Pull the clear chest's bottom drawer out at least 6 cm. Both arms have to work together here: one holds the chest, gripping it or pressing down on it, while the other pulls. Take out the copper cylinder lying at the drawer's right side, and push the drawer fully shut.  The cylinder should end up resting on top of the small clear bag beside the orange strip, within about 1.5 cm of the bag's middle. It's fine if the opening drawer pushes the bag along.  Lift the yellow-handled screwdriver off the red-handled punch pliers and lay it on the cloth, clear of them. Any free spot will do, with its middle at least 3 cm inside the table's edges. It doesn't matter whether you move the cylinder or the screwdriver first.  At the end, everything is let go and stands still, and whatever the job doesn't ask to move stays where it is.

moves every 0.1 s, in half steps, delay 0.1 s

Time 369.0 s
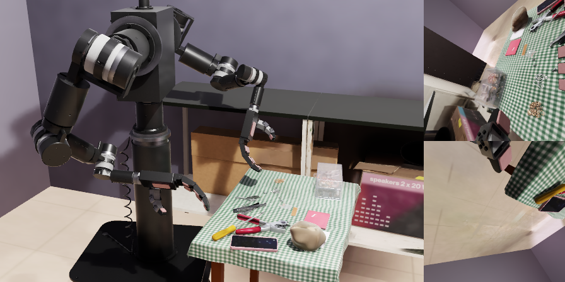C520 R461715647555579527560485421117e359631630 L570686758542583536504458591117e513630838 E500556

B522503508
B522502508
B522502508
B521502508
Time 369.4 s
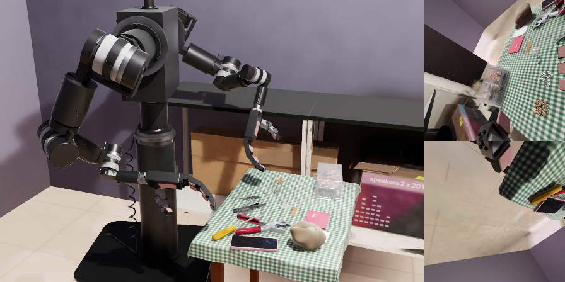C520 R467715647555579528561485422117e365631629 L575686759541583537503458591117e517630839 E500556

B521503507
B516503506
B511502504
B507502502
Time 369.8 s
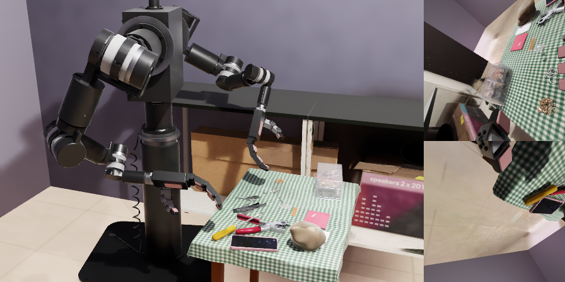C520 R472715647554579528562485423117e370631628 L578686761541583537502458591117e520630839 E500556

hold
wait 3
B506500501
B511499501
B516498501
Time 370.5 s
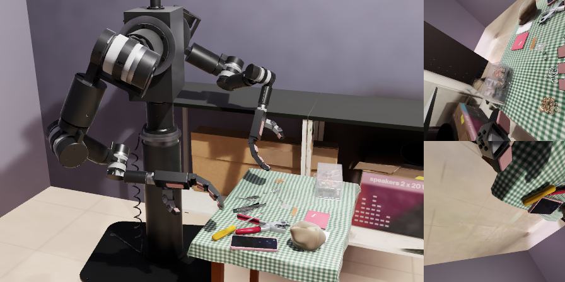C520 R474715647554579528562485423117e372631628 L580686761541583537502458591117e521630840 E500556

B519497501
B520497501
B521497500
B521497500
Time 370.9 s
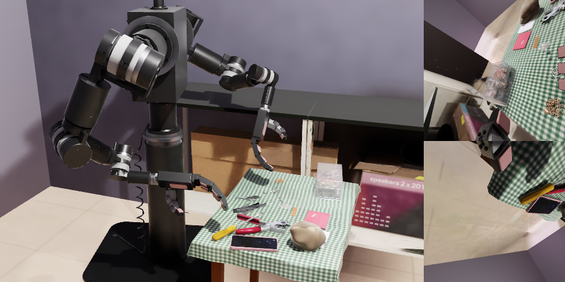C520 R478715646554579529562485423117e376631626 L584686760541583537502458591117e525630838 E500556

B521497500
B521497500
B520497501
B520497500
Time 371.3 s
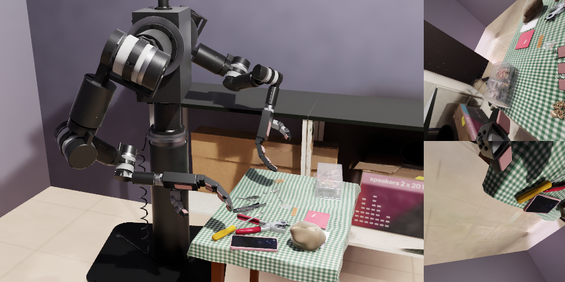C520 R482715644554579529562485423117e380631625 L588686759541583537502458591117e529630837 E500556

B520497500
B520497500
B521497501
B521497501
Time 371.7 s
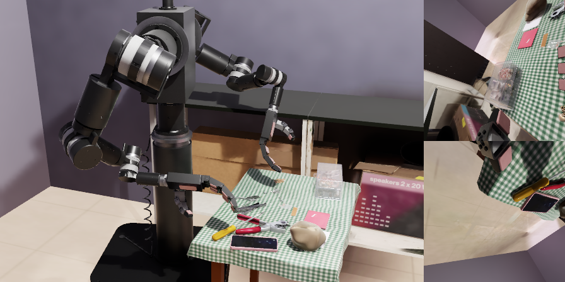C520 R487715643554579529562485423117e385631623 L593686757541583537502458591117e534630835 E500556

B521497500
B521497500
B521497500
B521498501
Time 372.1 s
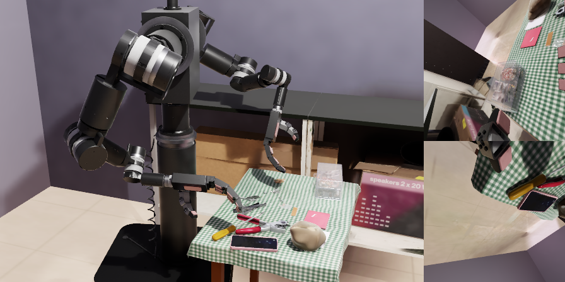C520 R492715641554579529562485423117e390631622 L597686755541583537502458591117e538630834 E500556

B520498500
B520497500
B520497501
B521497500
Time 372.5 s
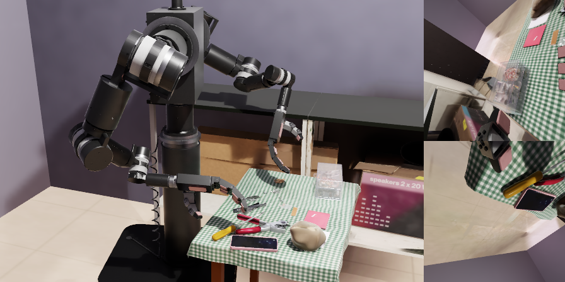C520 R496715640554579529562485423117e394631620 L602686754541583538502458591117e543630832 E500556

B521497500
B521497501
B521497500
B521497500
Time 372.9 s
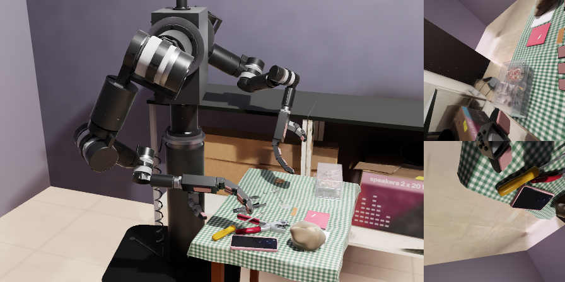C520 R501715638554579529562485423117e399631619 L606686753541583538502458591117e547630831 E500556

B520497501
B520497500
B520497500
B521497501
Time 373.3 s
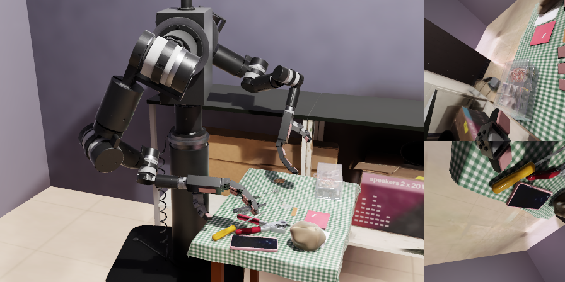C520 R505715637554579529562485423117e403631617 L611686751541583538502458591117e552630829 E500556

B521497501
B516498500
B511499500
B507501500
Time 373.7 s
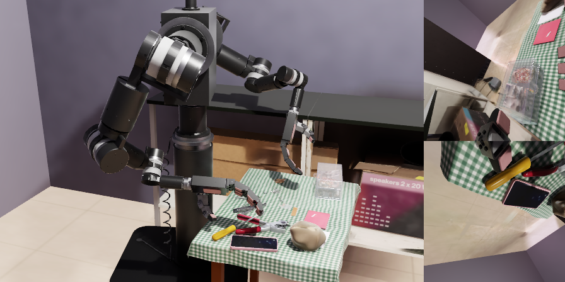C520 R510715635554579529562485423117e408631616 L615686750541583538502458591117e556630828 E500556

hold
hold
hold
hold
R504510500500500500460
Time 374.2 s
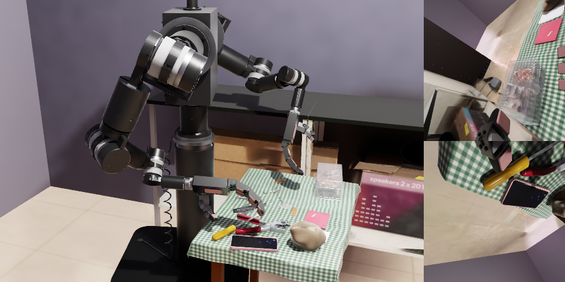C520 R511715635554579529562485423117e409631615 L616686750541583538502458591117e557630828 E500556

R506518499500500500460
R508520499500500500477
R508522499500500500474
R508522499
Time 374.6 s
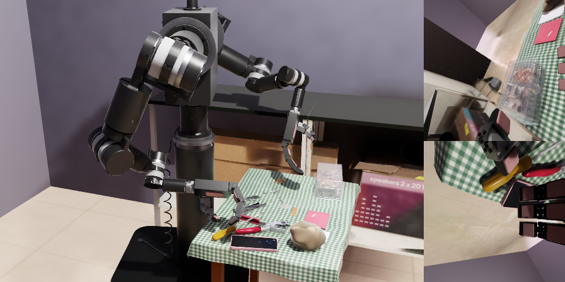C520 R512719635554579529562485423051e412633616 L616686750541583538502458591117e557630828 E500556

R508522499
R506524499500500500494
R502526500500500500494
R500520502
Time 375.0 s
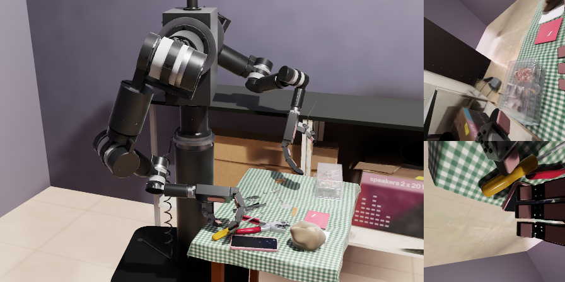C520 R513724634554579529562485423045e415636616 L616686750541583538502458591117e557630828 E500556

R502516502500500500496
R502514500
R502510498500500500494
R502508498500500500493
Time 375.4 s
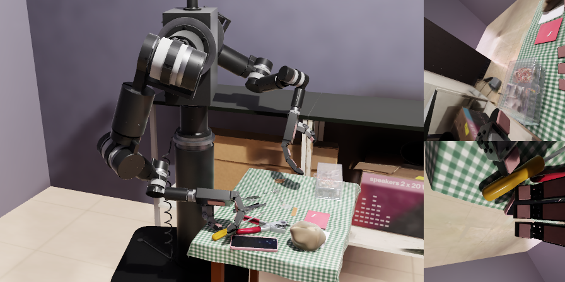C520 R513728634554579529562485423037e418638617 L616686750541583538502458591117e557630828 E500556

R502504500500500500488
R500502500500500500488
hold
R500502500
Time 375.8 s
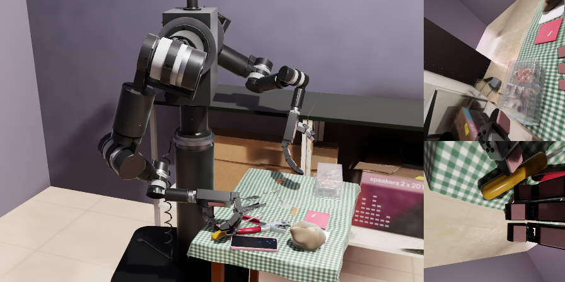C520 R514728634555579528562485423021e419638617 L616686750541583538502458591117e557630828 E500556

R502502498
hold
R500496500
R500490500
R500488500
R500486500
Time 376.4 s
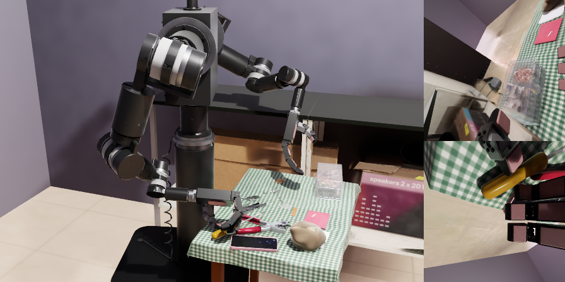C520 R514727634554579529562485423021e418637617 L616686749541583538502458591117e557630828 E500556

R500480500
R498476500
R498474498
R500474498
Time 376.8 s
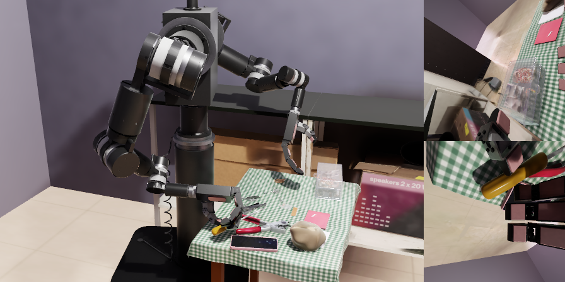C520 R514723634554579529562485423021e415636616 L616686750541583538502458591117e557630828 E500556

R500474500
R498480500
R498492500
hold
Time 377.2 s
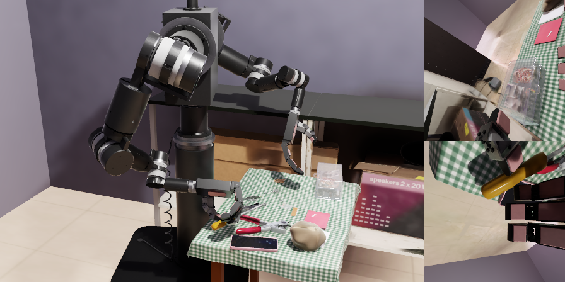C520 R514718634554579529562485423021e411633615 L616686750541583538502458591117e557630828 E500556

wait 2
R492498503500486500500
R487498507500472500500
R483498508498468500500
R483498508498468498500
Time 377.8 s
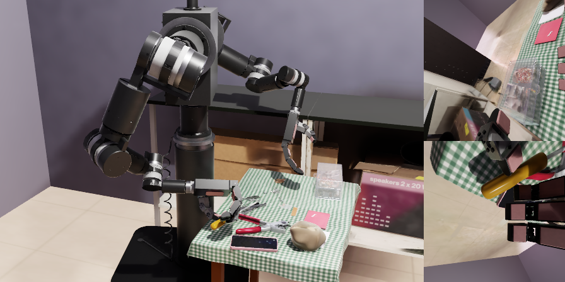C520 R512717635550579536572485432021e409632607 L616686750541583538502458591117e557630828 E500556

R483504506500470498500
R485508508498472500500
R485510508498474500500
R485510508500474500500
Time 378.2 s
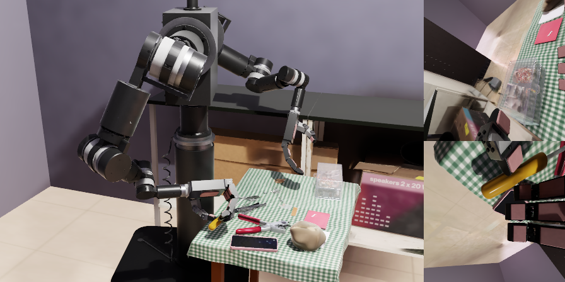C520 R508718638541579546586485451021e409632592 L616686750541583538502458591117e557630828 E500556

R487516507500476500500
R488522505500478500500
R488522505498480500500
R494524503498488498500
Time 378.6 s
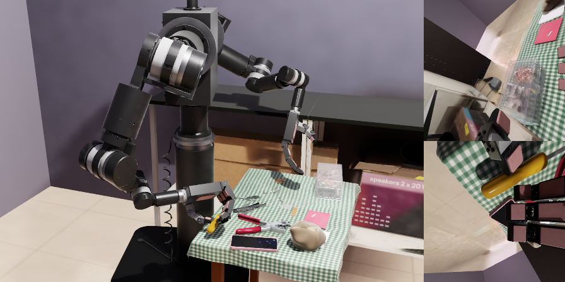C520 R506721640533579553592485465021e412633583 L616686750541583538502458591117e557630828 E500556

R498526502500492500500
R498526502500494500500
R498518500e505508512
R500510502e497502514
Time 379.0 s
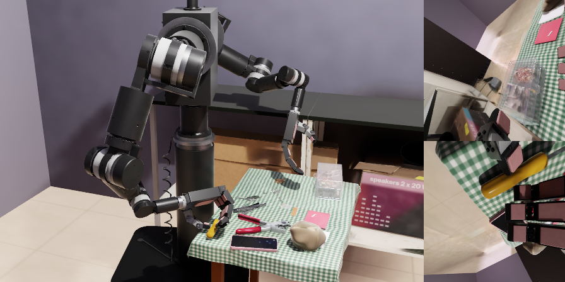C520 R504727640529579554595484472021e417636581 L616686750541583538502458591117e557630828 E500556

R500510500
R500510500
R500506500500500500519
R498502500500500500519
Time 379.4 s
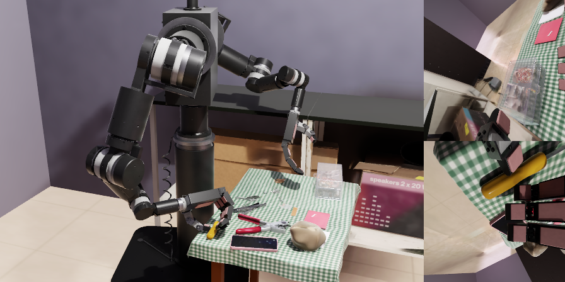C520 R504729640529579554595484472021e417637583 L616686750541583538502458591117e557630828 E500556

hold
hold
R498500500500500500515
R496500500500500500515
